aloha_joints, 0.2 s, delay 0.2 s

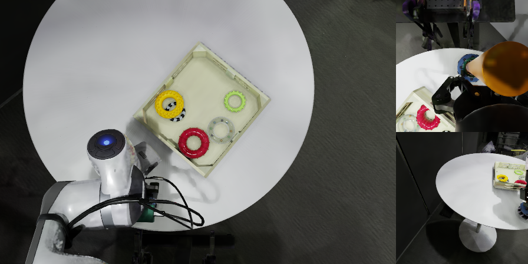R joints 4 18 6 -133 2 130 10, 413 87 69, -36 -1 -93, 1 100 -1, 59. Camera 496 -78 963, 12 0 -99, 4 -100 0
[0.074, 0.322, 0.105, -2.316, 0.035, 2.270, 0.175, 0.67]

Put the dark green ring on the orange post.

[0.078, 0.327, 0.101, -2.308, 0.032, 2.266, 0.176, 0.21]
